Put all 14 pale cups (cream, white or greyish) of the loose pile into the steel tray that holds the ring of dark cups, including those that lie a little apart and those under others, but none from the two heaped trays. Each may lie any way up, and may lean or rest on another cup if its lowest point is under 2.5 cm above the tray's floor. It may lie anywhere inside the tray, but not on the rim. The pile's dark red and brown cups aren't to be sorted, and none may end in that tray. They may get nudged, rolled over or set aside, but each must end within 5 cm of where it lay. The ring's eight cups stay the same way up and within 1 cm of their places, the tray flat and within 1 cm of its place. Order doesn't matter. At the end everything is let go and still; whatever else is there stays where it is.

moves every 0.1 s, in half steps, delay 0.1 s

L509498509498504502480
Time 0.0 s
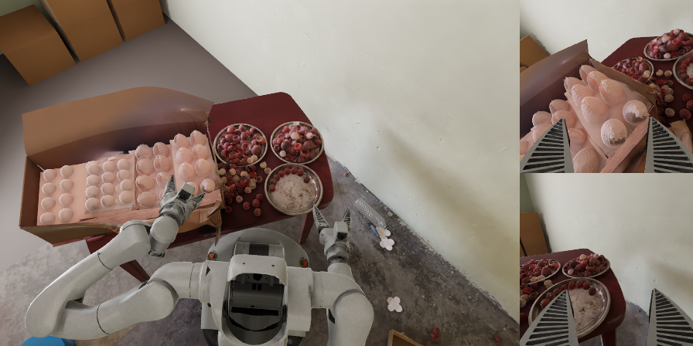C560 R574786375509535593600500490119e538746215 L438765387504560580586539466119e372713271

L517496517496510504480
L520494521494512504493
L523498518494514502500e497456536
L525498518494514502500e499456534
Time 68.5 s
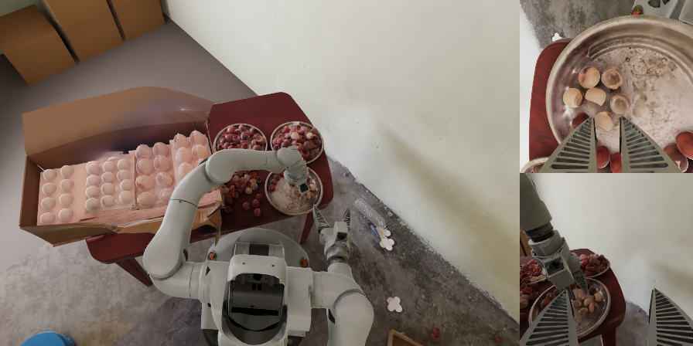C560 R574786375509535593600500490119e538746215 L551828423519596522409525468037e475697366

L486456497496484502500
L476456500496476504500
L466460501497470508500
L464464501495468508500
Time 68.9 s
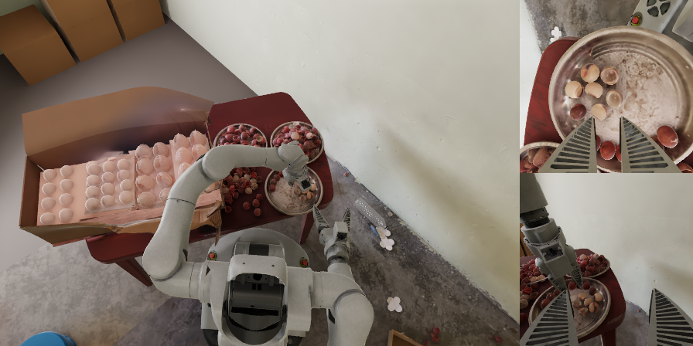C560 R574786375509535593600500490119e538746215 L546821421512597521413521455036e473692366

L466466499494470506500
L464466501494468506500
L464466499495468508500
L464466499495468508495
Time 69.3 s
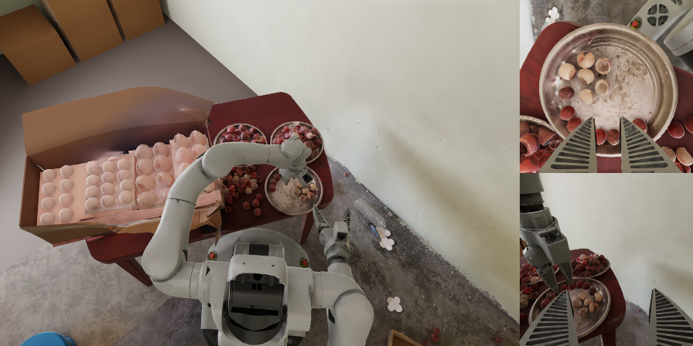C560 R574786375509535593600500490119e538746215 L538815420502598518425513435036e474689365

L466466499494468506495
L482478503498482504500
L498490504
L502496502
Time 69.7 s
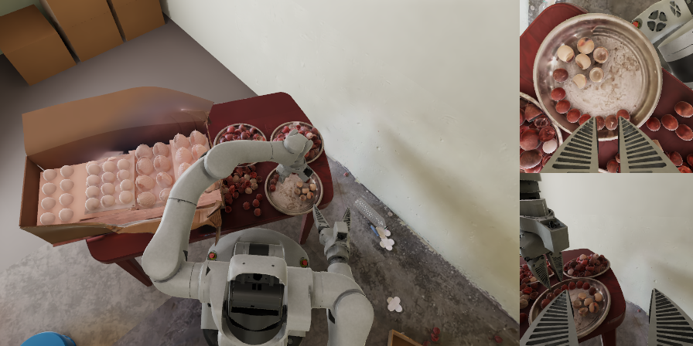C560 R574786375509535593600500490119e538746215 L532811419495599515437508423031e476687363

L500496504
L500496502
L500496502
L502496504
L500496504
hold
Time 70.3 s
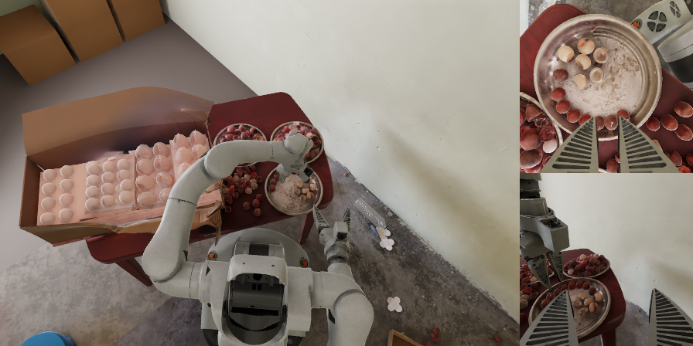C560 R574786375509535593600500490119e538746215 L532811420495599515437508423031e475687363

hold
hold
L484506501e490498505
L436524505500500506500e465496515
L384546507501498510500e438496525
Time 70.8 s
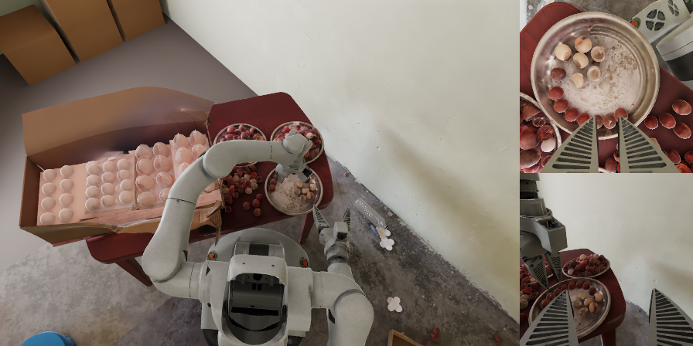C560 R574786375509535593600500490119e538746215 L529812419493599514436506423031e473686364

L352556499501498510500e418492528
L346556482499498508500e410490525
L369546472496498506500e419492516
L418530478e447498510
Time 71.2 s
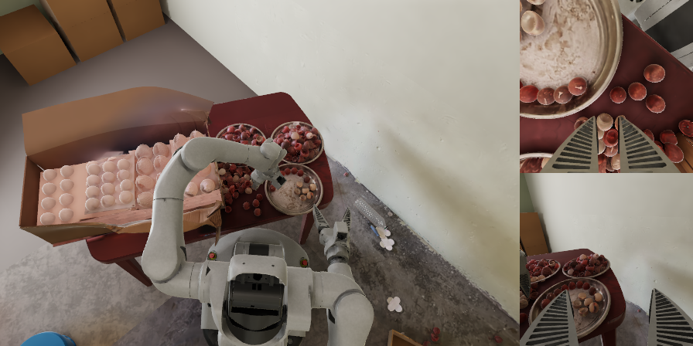C560 R574786375509535593600500490119e538746215 L500823415485598512436500423031e459685369

L469512494e476498504
L494502506
L501500510
L503502508
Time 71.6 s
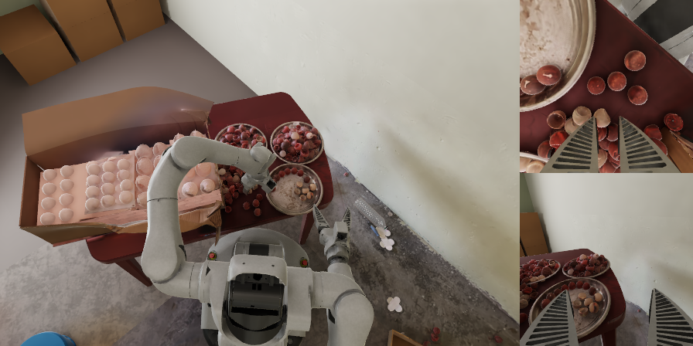C560 R574786375509535593600500490119e538746215 L493825412484598511437498423031e453684370

L503502508
L503502508
L500502504
hold
hold
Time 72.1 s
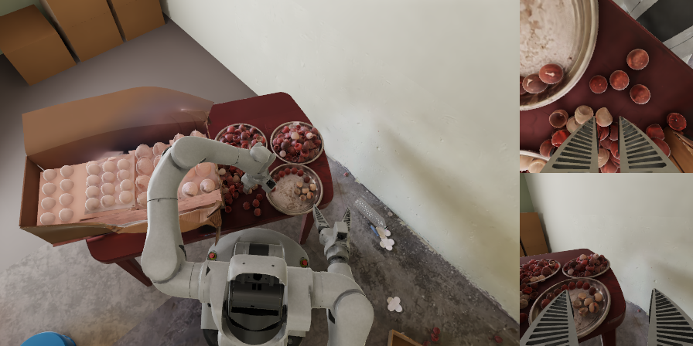C560 R574786375509535593600500490119e538746215 L493825413485598512437499423031e453685370

hold
L500510502
L498520502498498500500
L498526500
L498524498
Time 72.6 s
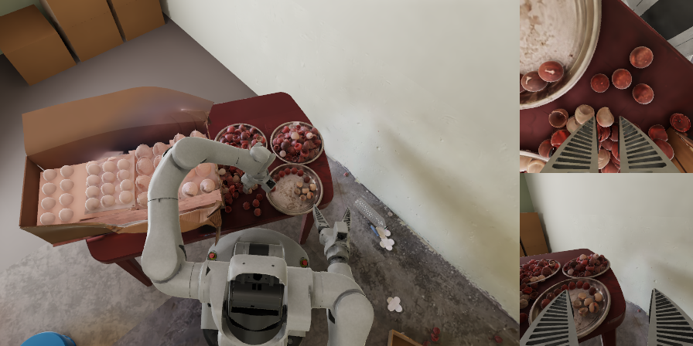C560 R574786375509535593600500490119e538746215 L493827414485598511438499422031e454686370

L500520500
L500518500
L500516500
L500512500
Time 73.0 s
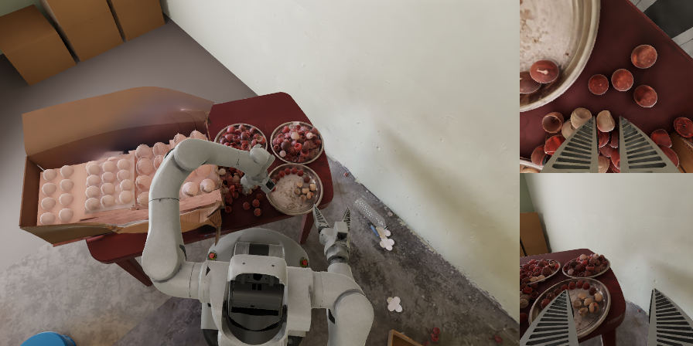C560 R574786375509535593600500490119e538746215 L492831414484598511438499422031e454688371

L502508500500502500495
L502504500500502500495
L502502500500502500494
L502502500500502500494
